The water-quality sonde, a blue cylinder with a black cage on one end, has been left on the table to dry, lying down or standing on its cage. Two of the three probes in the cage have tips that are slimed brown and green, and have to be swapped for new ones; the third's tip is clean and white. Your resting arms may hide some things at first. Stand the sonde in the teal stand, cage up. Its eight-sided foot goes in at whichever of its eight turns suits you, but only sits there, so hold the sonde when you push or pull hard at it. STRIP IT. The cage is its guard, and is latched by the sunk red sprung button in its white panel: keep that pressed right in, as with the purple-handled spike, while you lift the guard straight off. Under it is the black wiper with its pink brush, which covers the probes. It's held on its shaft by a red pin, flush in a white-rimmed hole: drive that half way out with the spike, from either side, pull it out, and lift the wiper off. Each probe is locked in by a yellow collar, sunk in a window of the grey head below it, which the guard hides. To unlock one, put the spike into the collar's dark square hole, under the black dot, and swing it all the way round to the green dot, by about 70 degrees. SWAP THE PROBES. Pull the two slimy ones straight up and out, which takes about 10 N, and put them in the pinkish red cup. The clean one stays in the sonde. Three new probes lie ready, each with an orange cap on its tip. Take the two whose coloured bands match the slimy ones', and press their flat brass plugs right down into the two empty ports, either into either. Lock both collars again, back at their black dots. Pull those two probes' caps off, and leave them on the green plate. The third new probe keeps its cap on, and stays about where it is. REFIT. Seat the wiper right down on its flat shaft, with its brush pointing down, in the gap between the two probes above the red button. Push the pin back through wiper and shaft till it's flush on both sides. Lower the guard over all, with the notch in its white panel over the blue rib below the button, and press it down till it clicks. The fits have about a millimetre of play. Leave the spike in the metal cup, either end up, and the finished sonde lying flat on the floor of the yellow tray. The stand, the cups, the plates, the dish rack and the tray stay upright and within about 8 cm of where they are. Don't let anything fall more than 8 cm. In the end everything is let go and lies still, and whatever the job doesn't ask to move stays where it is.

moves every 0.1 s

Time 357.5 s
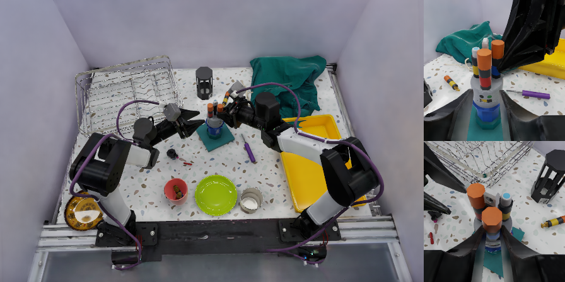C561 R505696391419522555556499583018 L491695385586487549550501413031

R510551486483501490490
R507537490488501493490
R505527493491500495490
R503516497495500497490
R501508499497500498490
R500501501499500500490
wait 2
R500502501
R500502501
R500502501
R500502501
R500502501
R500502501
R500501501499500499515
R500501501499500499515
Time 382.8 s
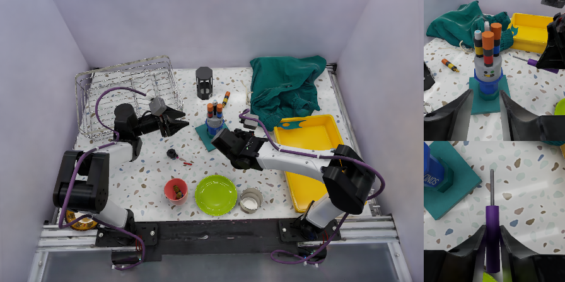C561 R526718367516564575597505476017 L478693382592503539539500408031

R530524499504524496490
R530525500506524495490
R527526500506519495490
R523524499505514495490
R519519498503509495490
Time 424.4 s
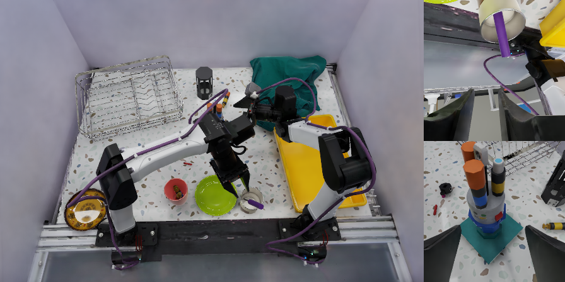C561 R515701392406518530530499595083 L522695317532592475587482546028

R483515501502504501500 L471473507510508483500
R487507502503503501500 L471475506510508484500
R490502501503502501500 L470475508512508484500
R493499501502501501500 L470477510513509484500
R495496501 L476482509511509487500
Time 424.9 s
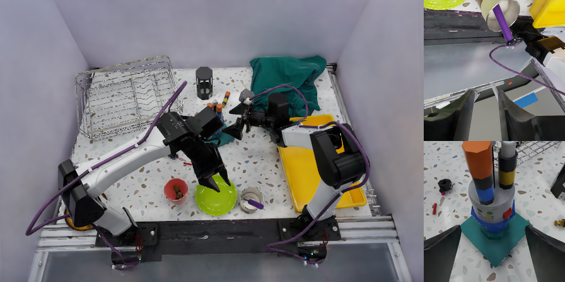C561 R512708390407520531532503595083 L507684318548586485584459535028

R495495502503500501500 L477479514514510486500
R495495502503500500500 L477478516516511485500
R495495502503500500500 L483486514513509489500
R496494502504500501500 L484484515514512489500
R495494502503500501500 L487484516515515490500
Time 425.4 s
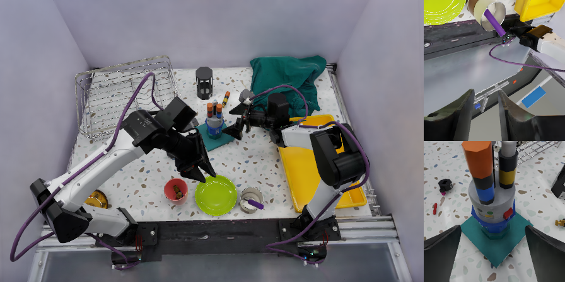C561 R511708390407520531532503595083 L498677323559581495580443520028

R496494502503500501500 L488484522517519491500
R497495502 L489481524519521491500
R498496503 L493476525520523491500
R500497503 L496479527520524492500
R500498502 L498483530520523493500
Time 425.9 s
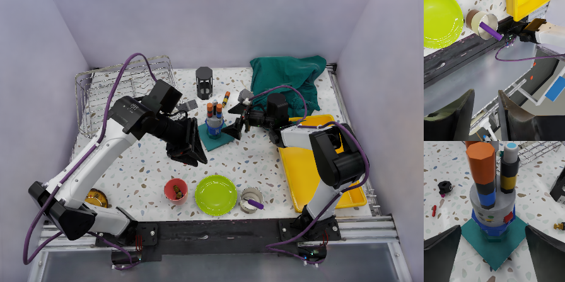C561 R511708390407519531532501595083 L493671332565576499576435491028

R500498501 L499484531520523493500
L501483533521523493500
L502482536521522493500
L504484537522522493500
L504485537522522494500
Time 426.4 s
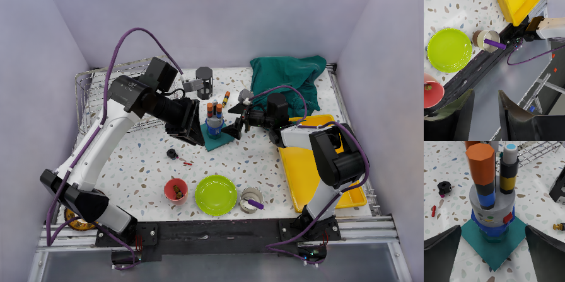C561 R511707390407518531532500595083 L492665343569573502568437462028

L505486537522521494500
L505487538523521493500
L505490539524520493500
L506493539525519494500
L508494542527517494500
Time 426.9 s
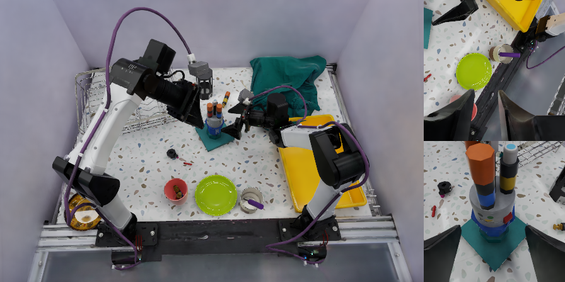C561 R511707390407518531532501595083 L492662357573568506552450431028

L509496546528515494500
L511499553530512493500
L512500559532509492500
L512500549526507493500
L512508548524504494500
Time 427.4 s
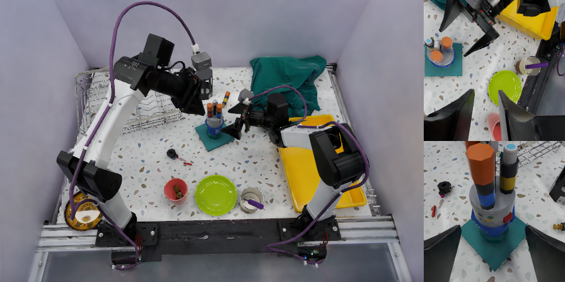C561 R511707390407518531532501595083 L494663370576562516542470414028

L511510550526502494500
L509511546523501495500
L506512545525500495500
L505510545527500494500
L504514542526500495500
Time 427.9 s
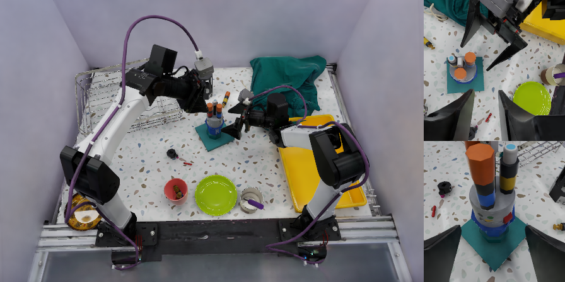C561 R511707390407518531532501595083 L496674380578557524539484409028

L502514536522499496500
L501510530518499497500
L500506523514499498500
L499502519512499498500
L498500517510498499500
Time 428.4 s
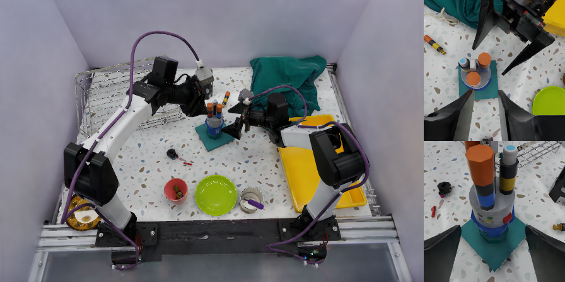C561 R511707391407518531532500595083 L496683385579554529539493408028

L498501515508498499500
L498500514508498499500
L498500513507498499500
L497501513507498499500
L497500513507498499500
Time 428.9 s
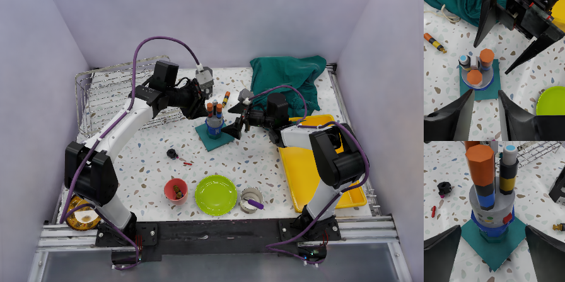C561 R511707391407518531532500595083 L496687386579554530539494408028

L497498512507499499500
L497495512506499499500
L498492512506499499500
L498492512506499499500
L499492511506499499500
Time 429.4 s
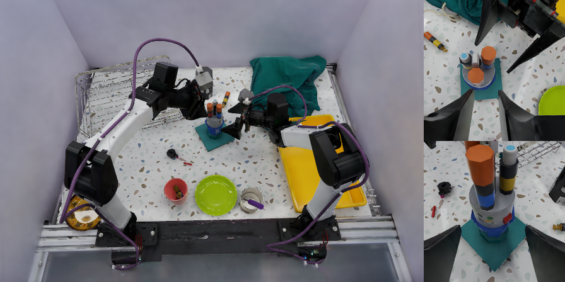C561 R511707391407518531532500595083 L495688386578554530539495408028

L499492511506499499500
L499492510505499499500
L499493508504499499500
L500495505503499500500
L501496503
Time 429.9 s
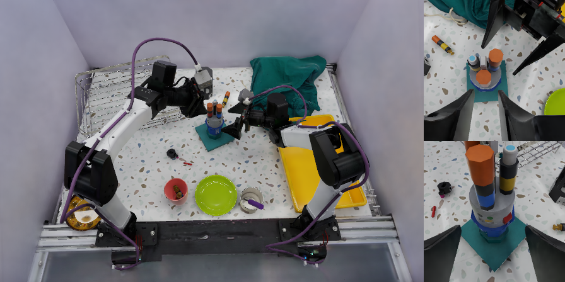C561 R511707391407518531532500595083 L495687389578553533540499408028

L501496502
L502497500
L502497500
L502497499
L502497499
